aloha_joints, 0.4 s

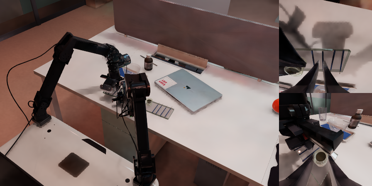R joints 42 128 56 57 -7 -2, 385 74 29, 63 73 -28, 76 -65 0, 35. L joints -23 123 94 -58 0 149, 379 132 23, 2 -2 -100, -12 99 -2, 13. Camera -508 -617 940, 65 43 -63, 56 -83 0
[-0.398, 2.139, 1.644, -1.015, -0.001, 2.593, 0.15, 0.729, 2.237, 0.972, 0.997, -0.114, -0.038, 0.40]

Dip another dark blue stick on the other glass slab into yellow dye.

[-0.399, 2.142, 1.654, -1.045, -0.009, 2.588, 0.16, 0.729, 2.237, 0.971, 0.997, -0.114, -0.038, 0.31]
